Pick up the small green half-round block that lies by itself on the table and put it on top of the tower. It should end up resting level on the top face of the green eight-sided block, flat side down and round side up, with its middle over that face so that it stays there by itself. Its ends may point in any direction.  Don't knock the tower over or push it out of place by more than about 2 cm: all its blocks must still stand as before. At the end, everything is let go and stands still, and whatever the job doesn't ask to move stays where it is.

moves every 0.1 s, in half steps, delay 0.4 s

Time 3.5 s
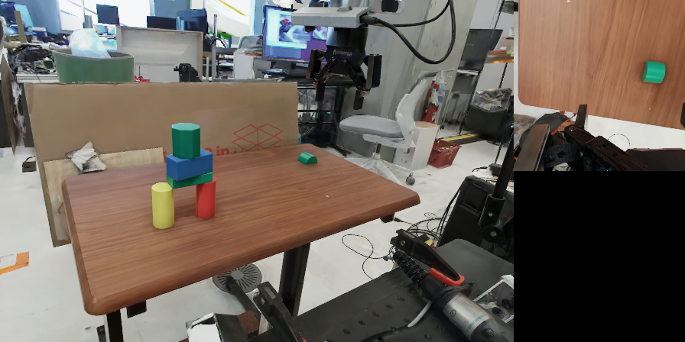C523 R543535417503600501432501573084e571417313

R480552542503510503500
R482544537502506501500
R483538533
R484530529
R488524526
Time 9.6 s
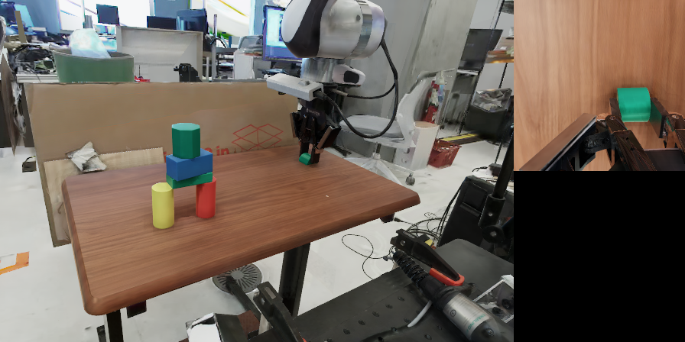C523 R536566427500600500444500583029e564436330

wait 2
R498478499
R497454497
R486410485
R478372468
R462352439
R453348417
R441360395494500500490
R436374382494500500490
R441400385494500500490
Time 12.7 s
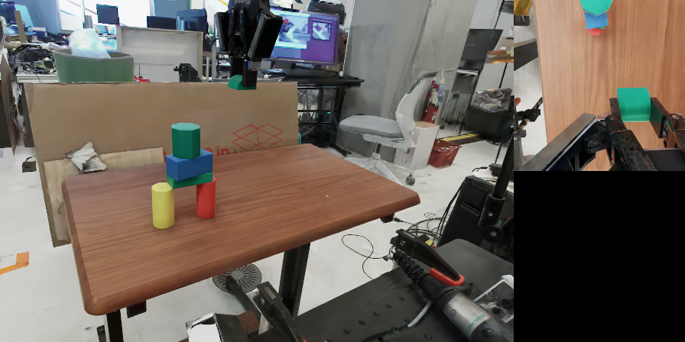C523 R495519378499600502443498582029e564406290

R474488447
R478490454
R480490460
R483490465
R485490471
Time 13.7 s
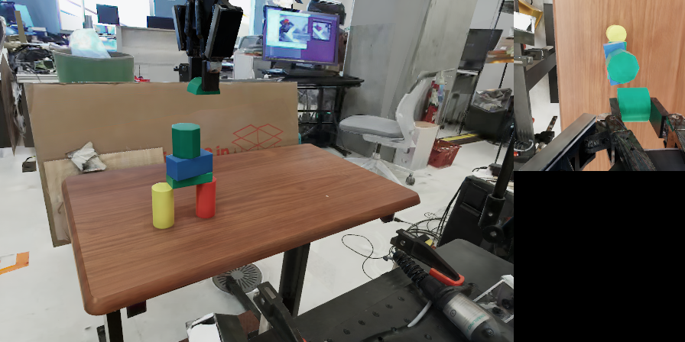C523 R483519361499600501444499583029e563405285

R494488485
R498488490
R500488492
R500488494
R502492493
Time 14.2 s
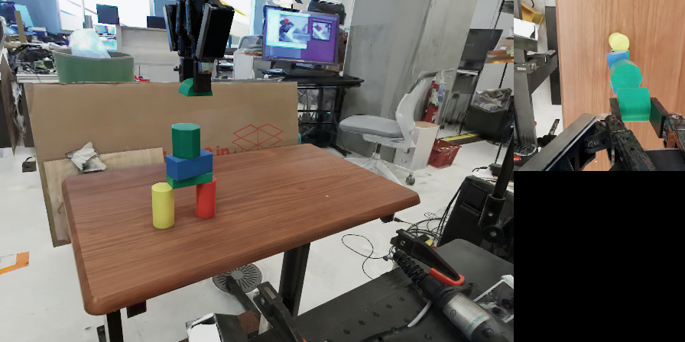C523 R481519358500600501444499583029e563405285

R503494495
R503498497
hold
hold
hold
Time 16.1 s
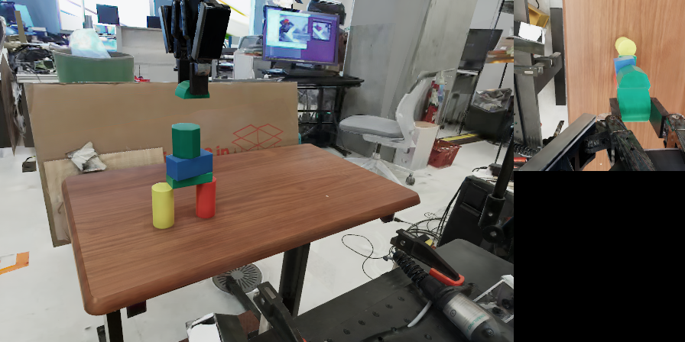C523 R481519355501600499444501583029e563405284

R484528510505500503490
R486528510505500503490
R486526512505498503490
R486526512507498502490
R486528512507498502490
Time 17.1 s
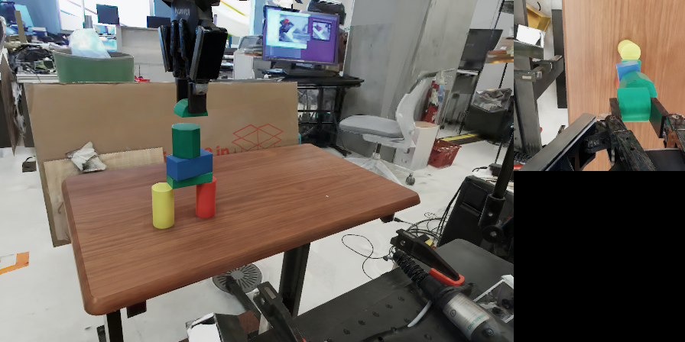C523 R480525354501600497444503583029e561406287

R489518513507498502490
R489514513507498502490
R489512513506498500490
R489510513506498500490
R490510511506498500490
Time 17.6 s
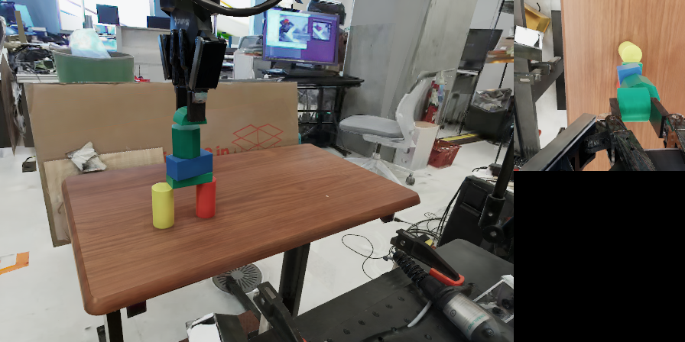C523 R480528354500600497444503583029e560406288

R494508508
R495504503
hold
hold
R502496501
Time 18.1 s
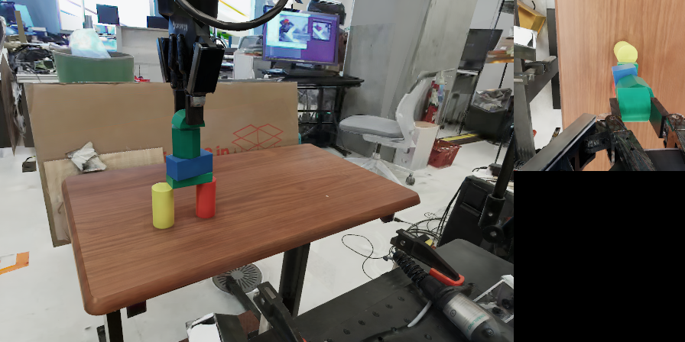C523 R479529356500600500443500582029e560407289

R503496503
R503496503
hold
hold
hold
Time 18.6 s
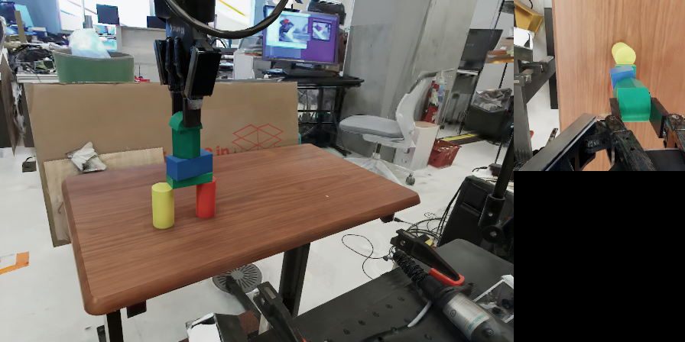C523 R478530356500600500443500582029e559407289

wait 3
R500498500500500500521
R500500498500500500521
R500500498500500500521
R501500498500500500514
R502500500500500500506
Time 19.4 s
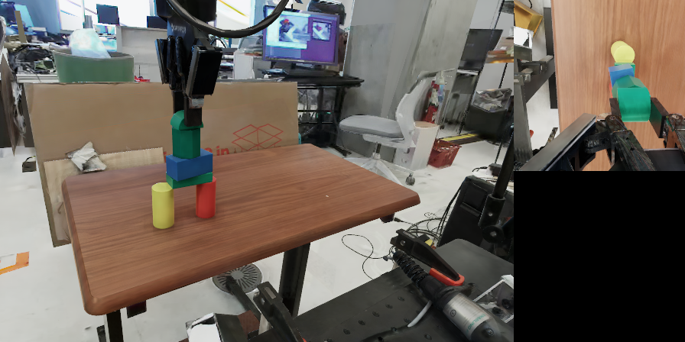C523 R479529356500600501443499582029e559407289

hold
hold
hold
hold
hold
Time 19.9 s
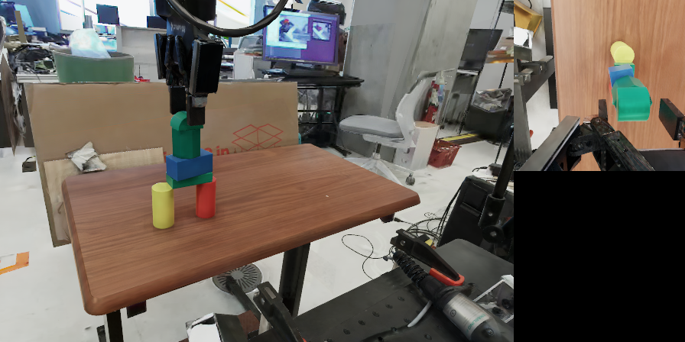C523 R478529356500600501443499582051e559407289

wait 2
R501486498500500500516
R501472498500500500516
R501438498498500500530
R503408495498500499521
R503380495496500499517
R500364494496500499512
R498400490
R497442488494498500500
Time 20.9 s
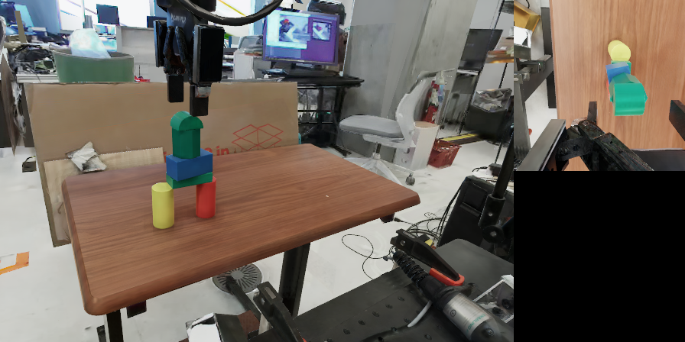C523 R478525357499600502443498582070e561406287

R495480489492498500500
R493502489492498500500
R493504489492498500500
R493504489492498500500
R492504494492498500500
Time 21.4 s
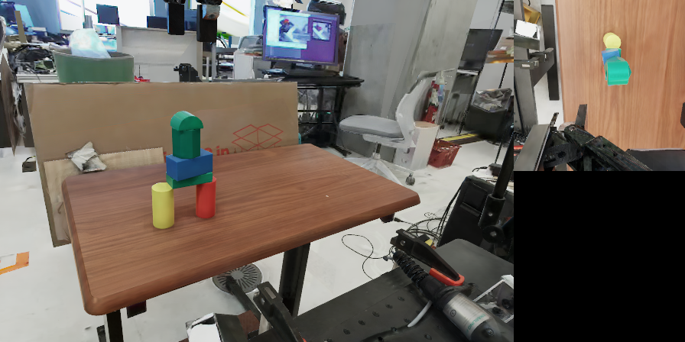C523 R479506357500600504444496583084e566403280

R491502498
R492500502
R495500503
hold
hold
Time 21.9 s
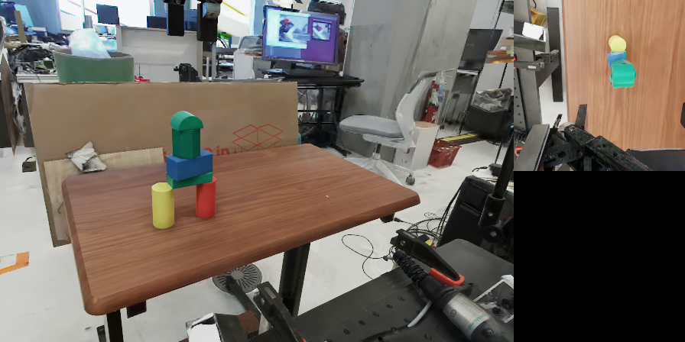C523 R479507356500600501443499582084e566403280

hold
hold
hold
hold
hold
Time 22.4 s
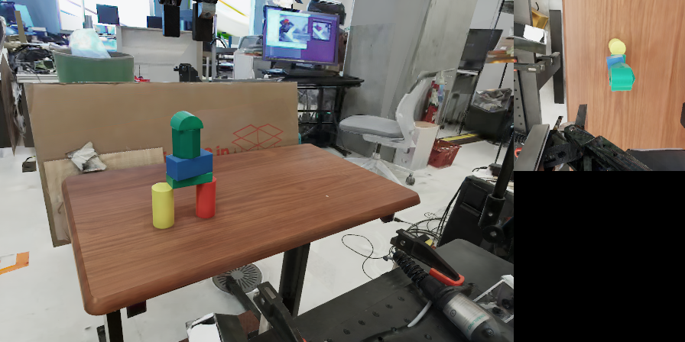C523 R478507356500600500443500582084e565403282

hold
hold
hold
hold
hold
hold
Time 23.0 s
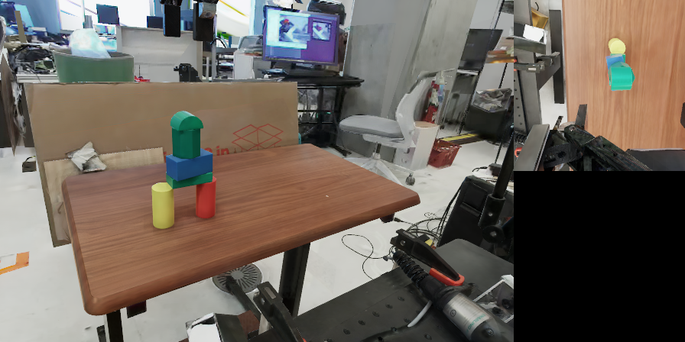C523 R478507356500600500443500582084e565403282

hold
hold
hold
hold
hold
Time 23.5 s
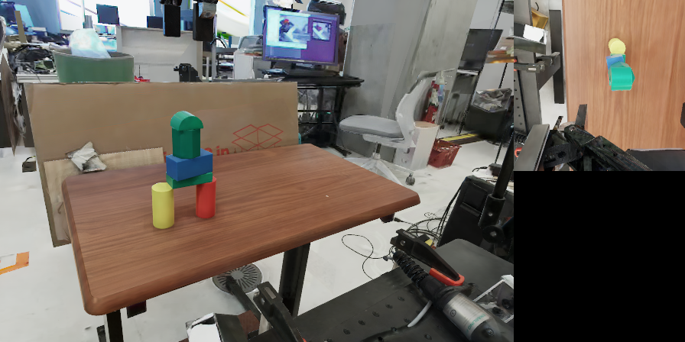C523 R478507356500600500443500582084e565403282

hold
hold
hold
hold
hold
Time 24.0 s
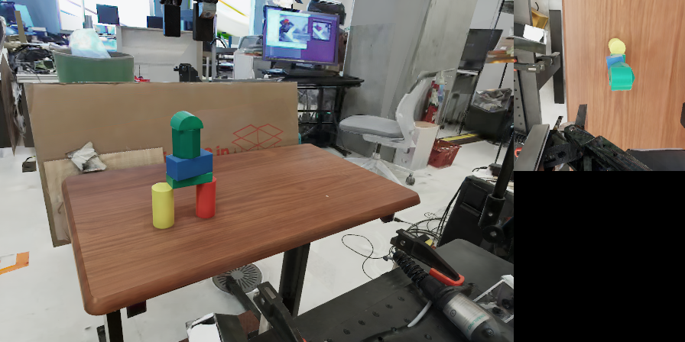C523 R478507356500600500443500582084e565403282

done
